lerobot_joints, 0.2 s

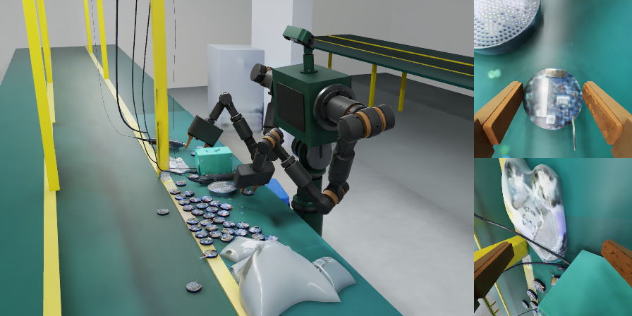R joints 120 -115 90 132 -29 -119 -108, 353 -428 82, 55 0 -83, -83 2 -55, 72. L joints -84 -118 153 -124 6 114 36, 252 0 40, 0 -55 -83, -100 1 0, 45. Camera 921 1670 832, -33 -88 -34, -94 35 0
{"right_j1.pos": 120.1, "right_j2.pos": -115.4, "right_j3.pos": 89.6, "right_j4.pos": 132.2, "right_j5.pos": -28.8, "right_j6.pos": -118.7, "right_j7.pos": -108.1, "right_grip.pos": 100, "left_j1.pos": -84.5, "left_j2.pos": -117.9, "left_j3.pos": 153.0, "left_j4.pos": -123.7, "left_j5.pos": 6.1, "left_j6.pos": 114.1, "left_j7.pos": 35.6, "left_grip.pos": 62}

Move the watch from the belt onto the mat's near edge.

{"right_j1.pos": 120.2, "right_j2.pos": -115.2, "right_j3.pos": 89.9, "right_j4.pos": 132.4, "right_j5.pos": -28.6, "right_j6.pos": -118.8, "right_j7.pos": -108.2, "right_grip.pos": 99, "left_j1.pos": -84.1, "left_j2.pos": -117.8, "left_j3.pos": 153.0, "left_j4.pos": -123.4, "left_j5.pos": 6.4, "left_j6.pos": 113.4, "left_j7.pos": 35.5, "left_grip.pos": 57}
